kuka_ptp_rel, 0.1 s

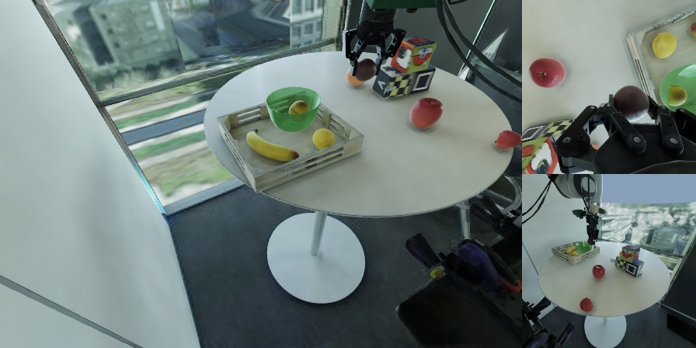R joints 5 22 -4 -104 8 122 22, 626 36 156, -7 10 -99, 41 91 6, 55. Camera 152 530 448, 66 -25 -71, -43 -90 -8

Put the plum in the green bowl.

PTP_REL {A1 1.42, A2 1.82, A3 0.48, A4 2.82, A5 0.20, A6 -1.15, A7 3.52}
GRIP(15.2)
